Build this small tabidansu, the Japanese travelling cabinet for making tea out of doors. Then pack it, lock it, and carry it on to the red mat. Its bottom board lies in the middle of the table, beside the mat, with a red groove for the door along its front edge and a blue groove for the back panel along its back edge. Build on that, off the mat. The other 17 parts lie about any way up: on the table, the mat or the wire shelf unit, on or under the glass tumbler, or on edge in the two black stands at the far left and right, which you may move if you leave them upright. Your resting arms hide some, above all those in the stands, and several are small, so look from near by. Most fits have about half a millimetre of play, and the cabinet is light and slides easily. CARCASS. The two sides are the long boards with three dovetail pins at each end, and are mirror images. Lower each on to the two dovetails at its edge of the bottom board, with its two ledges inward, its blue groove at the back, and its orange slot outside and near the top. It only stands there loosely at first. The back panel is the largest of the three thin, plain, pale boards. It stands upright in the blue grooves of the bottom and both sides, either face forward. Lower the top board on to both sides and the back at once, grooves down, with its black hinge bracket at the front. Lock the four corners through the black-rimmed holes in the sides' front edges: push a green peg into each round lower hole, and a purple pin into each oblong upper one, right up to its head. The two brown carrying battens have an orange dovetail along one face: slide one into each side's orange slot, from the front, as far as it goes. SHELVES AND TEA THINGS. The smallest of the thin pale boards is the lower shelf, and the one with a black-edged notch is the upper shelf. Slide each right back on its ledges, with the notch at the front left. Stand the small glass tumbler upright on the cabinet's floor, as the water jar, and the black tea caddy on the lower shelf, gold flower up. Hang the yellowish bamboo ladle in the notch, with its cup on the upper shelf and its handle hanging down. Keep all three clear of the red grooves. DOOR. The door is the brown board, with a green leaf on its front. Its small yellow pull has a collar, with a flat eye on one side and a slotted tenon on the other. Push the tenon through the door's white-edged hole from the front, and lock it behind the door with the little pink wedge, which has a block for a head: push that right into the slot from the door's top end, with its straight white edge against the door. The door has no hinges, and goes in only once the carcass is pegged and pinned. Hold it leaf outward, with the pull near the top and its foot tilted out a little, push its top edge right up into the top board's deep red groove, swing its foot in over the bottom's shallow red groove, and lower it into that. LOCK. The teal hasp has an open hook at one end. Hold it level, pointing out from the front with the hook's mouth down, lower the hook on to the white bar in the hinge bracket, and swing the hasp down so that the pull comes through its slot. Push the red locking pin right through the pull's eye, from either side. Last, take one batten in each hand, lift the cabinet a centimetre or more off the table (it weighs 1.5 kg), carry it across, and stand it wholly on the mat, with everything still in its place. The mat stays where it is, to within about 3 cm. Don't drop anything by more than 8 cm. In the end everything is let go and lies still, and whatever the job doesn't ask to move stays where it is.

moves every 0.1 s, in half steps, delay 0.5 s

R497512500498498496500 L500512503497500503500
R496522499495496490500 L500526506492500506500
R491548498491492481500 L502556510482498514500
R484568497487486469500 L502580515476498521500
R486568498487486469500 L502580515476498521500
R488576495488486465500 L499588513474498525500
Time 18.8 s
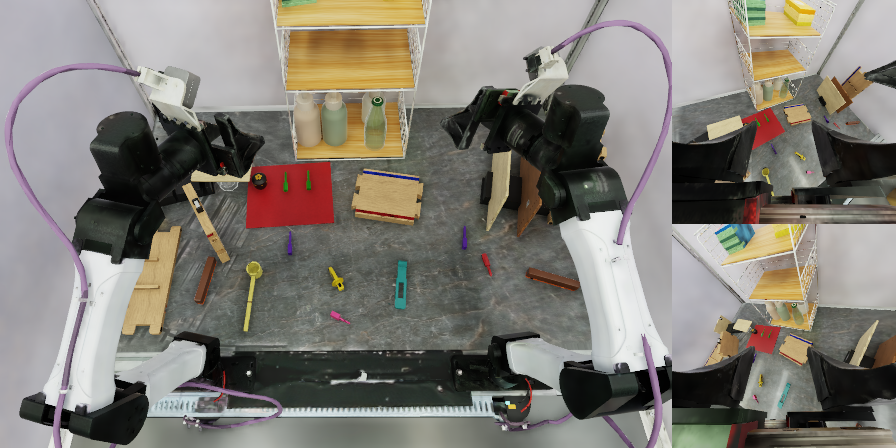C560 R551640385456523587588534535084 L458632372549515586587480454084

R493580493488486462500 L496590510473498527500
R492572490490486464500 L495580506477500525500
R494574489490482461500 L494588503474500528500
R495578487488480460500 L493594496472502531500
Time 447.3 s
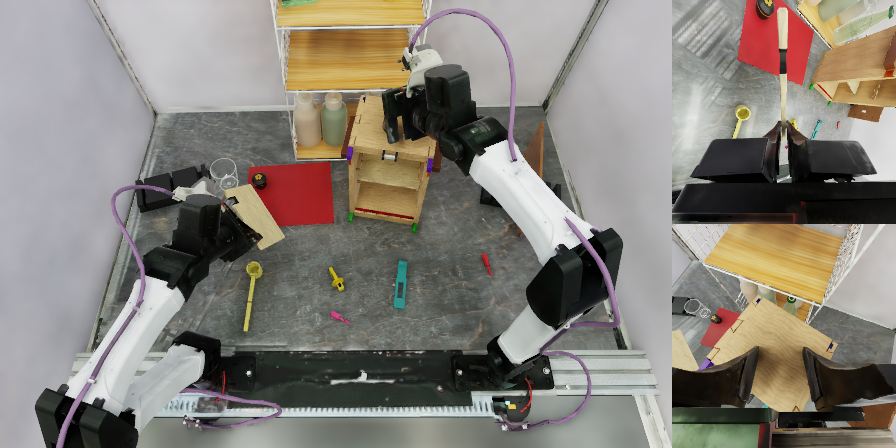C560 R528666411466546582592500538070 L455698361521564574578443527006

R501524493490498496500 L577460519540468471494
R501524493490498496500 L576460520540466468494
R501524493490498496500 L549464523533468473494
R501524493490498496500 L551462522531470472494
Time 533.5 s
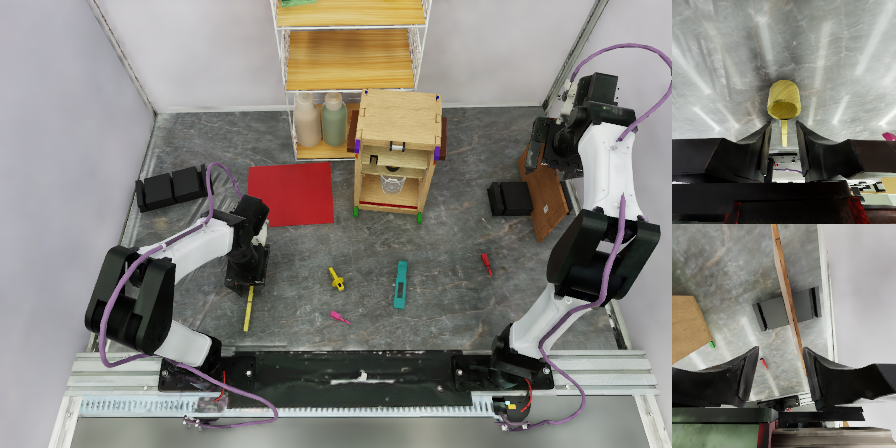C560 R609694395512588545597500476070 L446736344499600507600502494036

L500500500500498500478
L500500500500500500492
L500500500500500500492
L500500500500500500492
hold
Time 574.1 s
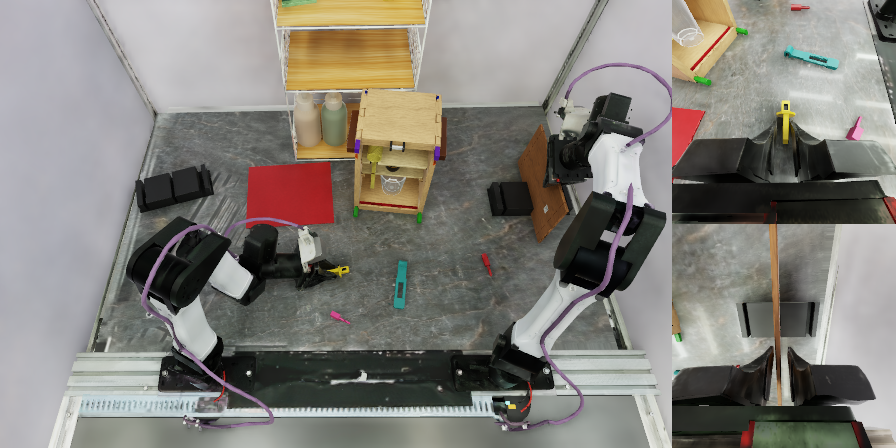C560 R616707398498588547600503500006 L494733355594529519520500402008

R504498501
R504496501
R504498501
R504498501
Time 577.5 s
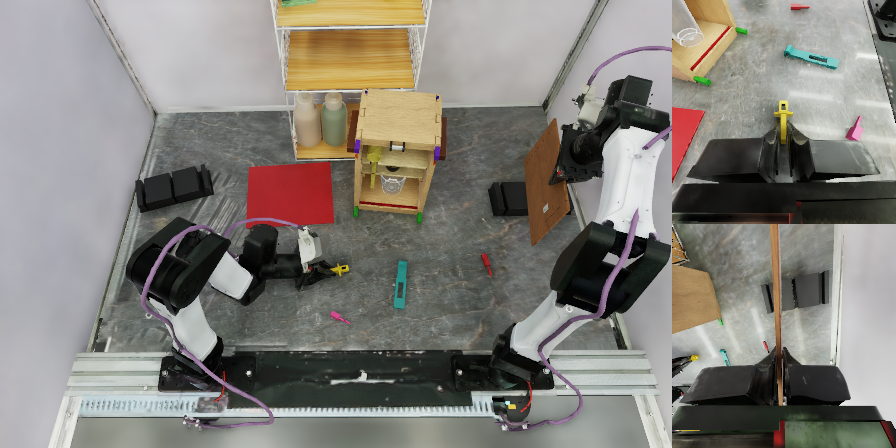C560 R606687384495590544597514482006 L494733355594529519519500402008

R399496441484522550494
R397496441484524553494
R388498436480528558494
R383496432477530561494
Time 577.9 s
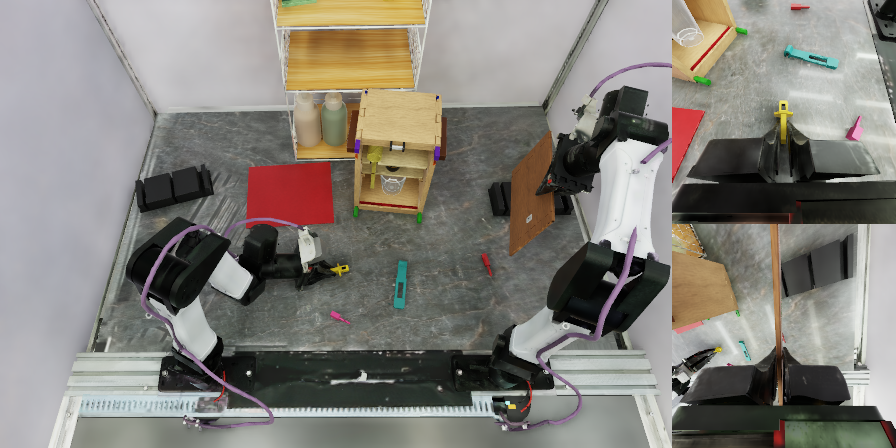C560 R597686376488590543592526471006 L494733355594529519519500402008

R385492439476530562494
R388492445475530564494
R393496449472530564494
R394496453469530564494
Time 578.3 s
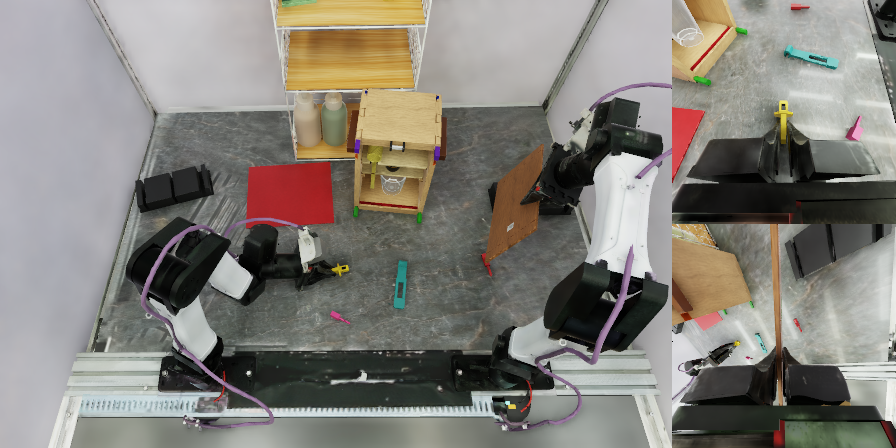C560 R588685369480589541584537460006 L494733355594529519519500402008

R399494457468530562494
R400492461466530561494
R405490465465530563494
R408490470463528561494
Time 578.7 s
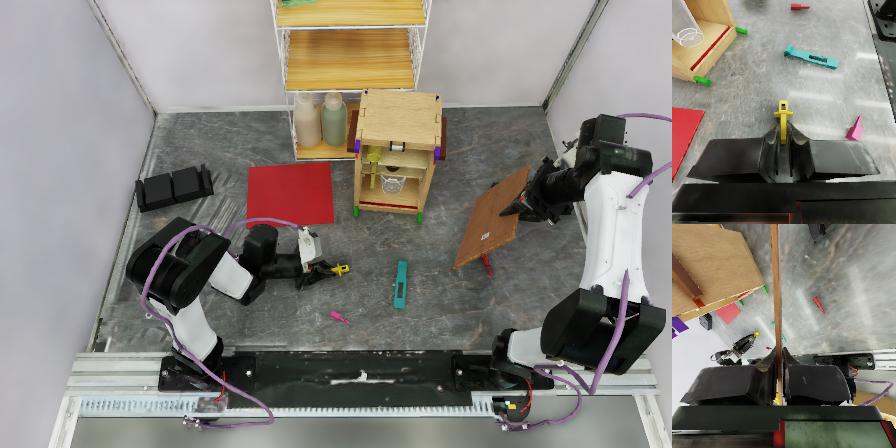C560 R576685362469587538570548447006 L494733355594529519519500402008

R414490476463528561494 L499496499
R416490483462528560494 L498492496
R422490488462526560494 L495480490
R423488492462526560494 L494468483
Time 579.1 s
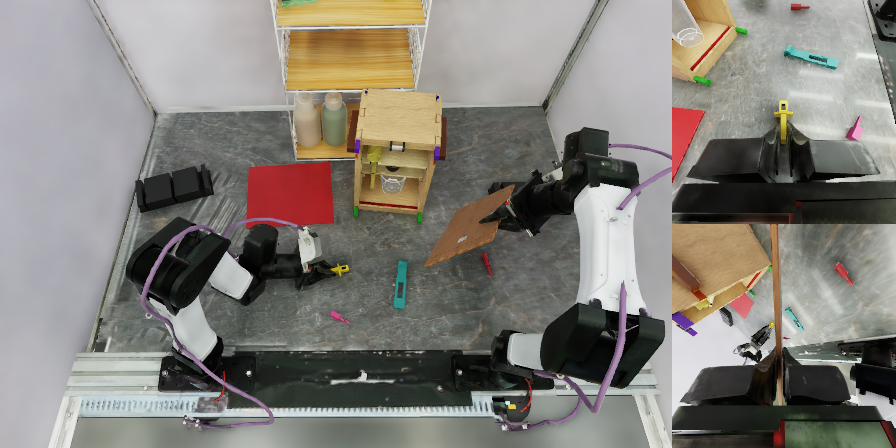C560 R566685358458584534552553433006 L494733355594529519519500402008

R429490498460526559494 L493456478500496500492
R431492499458524559494 L499442477500494500492
R437496505456524560494 L511438485499488501492
R441500509453522560494 L519442491493482505492
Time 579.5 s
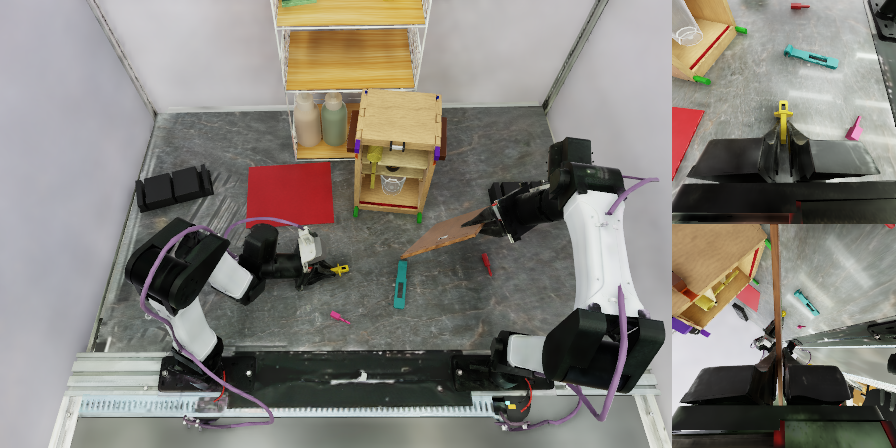C560 R558686357448580528533550420006 L494733354593531518520499402008

R445506513452522559494 L530458500486472509492
R450506517452522559494 L539462514481464512492
R454506518452520559494 L550456529484456512492
R457508520453520557494 L553450537486450512492
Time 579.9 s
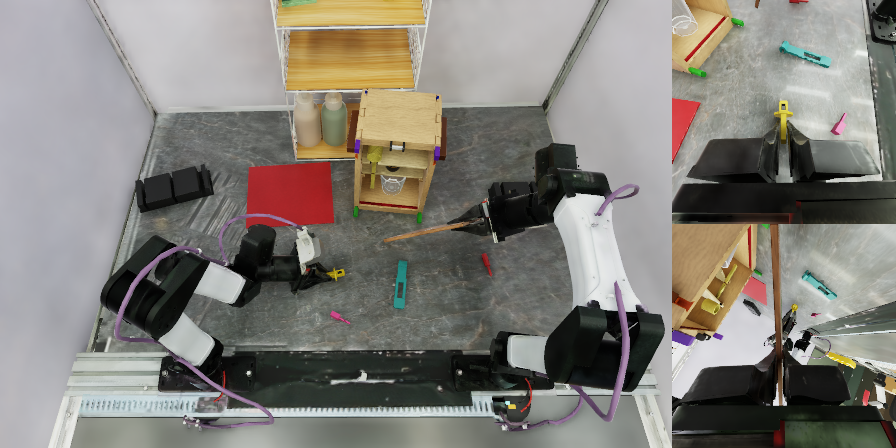C560 R551687358438575525516543411006 L492729350591536519523495403008

R461506519456518555494 L556444540491444510492
R465506514459516554494 L559438540492440509492
R469500510463512550494 L560434538495438509492
R473498506467510546494 L560434538496436507492
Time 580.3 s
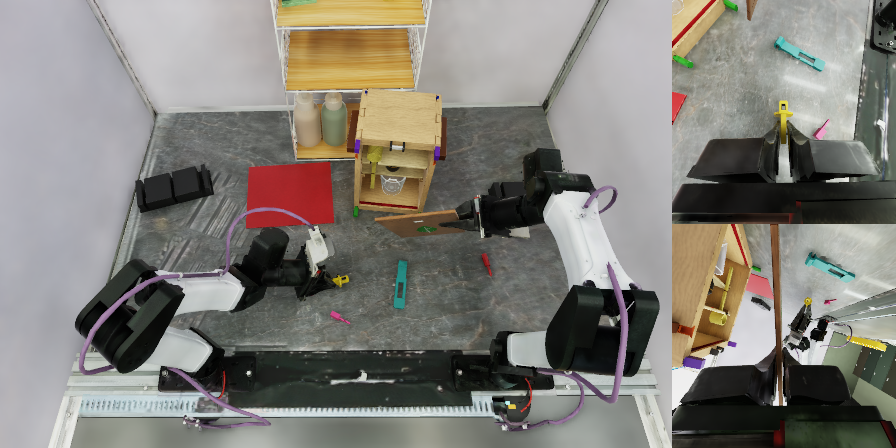C560 R547691362430568521499529404006 L496728346583550523534486407008

R474492498471508541494 L560428535502434504492
R477488493476506538494 L560420532506434503492
R478484485479502535494 L561408531514434499492
R479484484480500531494 L561398528518434498492
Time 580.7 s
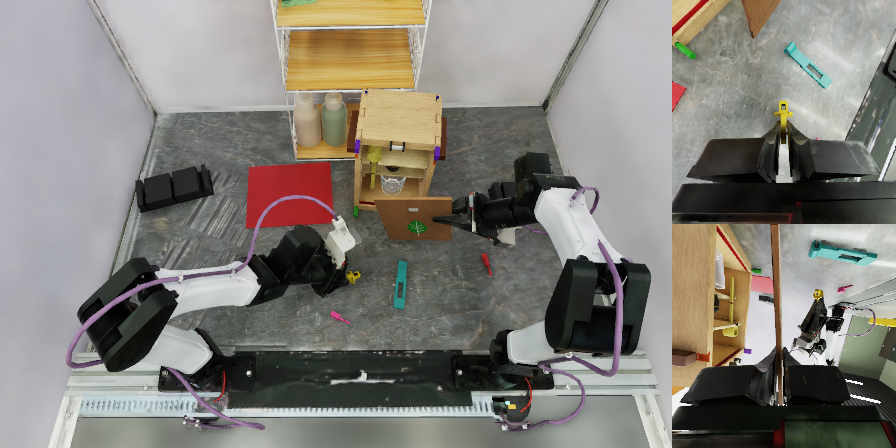C560 R545695367423561518488514402006 L503724347569563535555485418008

R479484481482500529494 L555392528525434493492
R481482480482500529494 L551390527529436491492
R481482480482500529494 L535410527526448489492
R480482477482500529494 L532408527529454486492
